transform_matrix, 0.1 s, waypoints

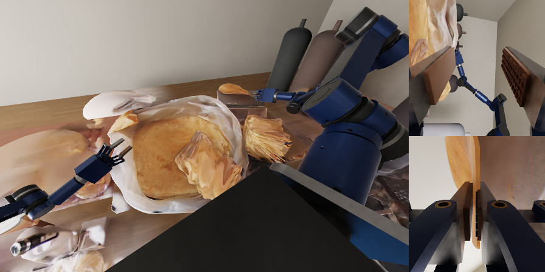R 594 -816 159, 93 2 -38, -35 41 -84, 3. L 529 39 192, 29 -94 20, 10 24 96, 44. Base. Head -32 44. Camera 9 -31 645, 60 -39 -70, -54 -84 1
right matrix: -0.143 -0.350 0.926 0.594 -0.910 0.415 0.017 -0.816 -0.390 -0.840 -0.378 0.159; gripper: 0.003
left matrix: 0.953 0.104 0.285 0.529 0.254 0.241 -0.937 0.039 -0.167 0.965 0.204 0.192; gripper: 0.044
base: 0.000 0.000 0.000
head: -0.560 0.762

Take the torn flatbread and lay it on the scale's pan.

right matrix: -0.142 -0.341 0.929 0.594 -0.910 0.414 0.013 -0.816 -0.389 -0.844 -0.369 0.155; gripper: 0.000
left matrix: 0.953 0.101 0.286 0.529 0.256 0.240 -0.937 0.038 -0.163 0.966 0.203 0.191; gripper: 0.045
head: -0.556 0.760
